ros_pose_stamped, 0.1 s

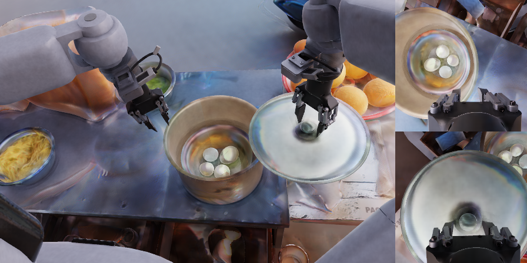R 485 -318 234, -2 2 -100, 74 67 0, 55. L 486 45 235, 8 -13 -99, -46 88 -15, 34. Camera 1 -205 856, 59 19 -78, 12 -98 -15
right_pose: {position: {x: 0.4849, y: -0.3182, z: 0.2340}, orientation: {x: -0.404, y: -0.914, z: -0.007, w: 0.015}}
right_gripper: {position: 0.0552}
left_pose: {position: {x: 0.4863, y: 0.0452, z: 0.2350}, orientation: {x: -0.238, y: 0.969, z: -0.070, w: 0.022}}
left_gripper: {position: 0.0336}

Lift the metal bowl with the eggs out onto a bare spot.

right_pose: {position: {x: 0.4823, y: -0.3467, z: 0.2358}, orientation: {x: -0.431, y: -0.902, z: -0.007, w: 0.015}}
right_gripper: {position: 0.0143}
left_pose: {position: {x: 0.4878, y: 0.0206, z: 0.2307}, orientation: {x: -0.221, y: 0.974, z: -0.040, w: 0.017}}
left_gripper: {position: 0.0344}
